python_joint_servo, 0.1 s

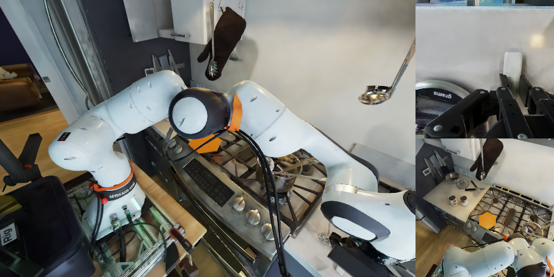R joints -48 62 -25 -69 38 127 -76, 353 -686 17, 14 -1 -99, 12 99 0, 18. Camera -70 -517 630, 59 56 -59, 68 -73 -1
arm.servo_j([-0.835, 1.080, -0.433, -1.196, 0.661, 2.217, -1.323])
arm.gripper.move(0.018)

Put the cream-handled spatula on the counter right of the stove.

arm.gripper.move(0.031)
